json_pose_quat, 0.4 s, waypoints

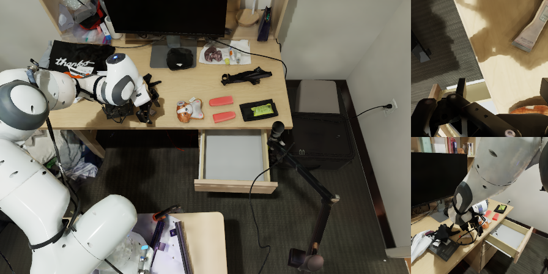R 571 -63 59, -8 -22 -97, 94 -34 0, 88. Camera -67 -272 1080, 45 -2 -89, -4 -100 0
{"arm": {"position": [0.571, -0.063, 0.059], "rotation": [0.069, 0.814, 0.569, -0.097], "gripper": 0.088}}

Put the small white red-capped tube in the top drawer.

{"arm": {"position": [0.628, -0.014, 0.062], "rotation": [0.082, 0.813, 0.563, -0.127], "gripper": 0.087}}
